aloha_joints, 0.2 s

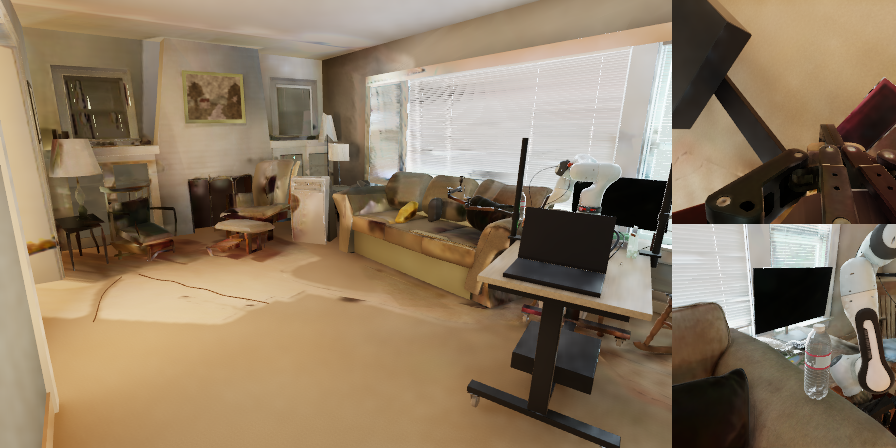R joints 23 80 13 -114 6 156 75, 139 236 -131, -64 -5 -77, 59 61 -53, 0. Camera -2720 -219 770, 77 60 -23, 61 -79 0
[0.399, 1.399, 0.219, -1.984, 0.113, 2.731, 1.304, 0.00]

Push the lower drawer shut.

[0.421, 1.458, 0.208, -1.909, 0.102, 2.682, 1.295, 0.00]
